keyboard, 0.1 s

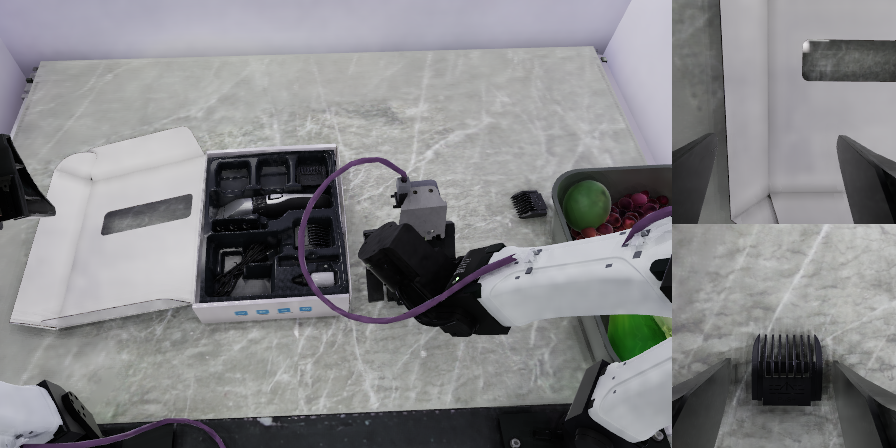R 95 682 370, -8 65 76, 99 -1 11, 70. L -425 572 399, 17 77 61, 96 -27 6, 83. Camera 701, 0 83 55, 100 0 0

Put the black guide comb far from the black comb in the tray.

R> d1
